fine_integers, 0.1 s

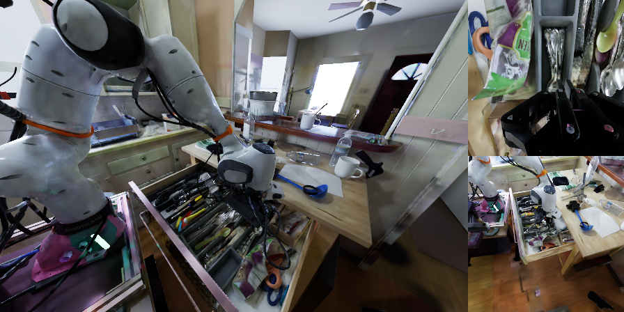R 463 -327 -92, 0 -1 -100, -8 100 0, 10. Camera 162 -539 405, 59 67 -46, 76 -65 3
46286,-32706,-9160,1231,-31363,80,1022

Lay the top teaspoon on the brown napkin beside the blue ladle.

46260,-32612,-9385,1220,-31368,93,1015
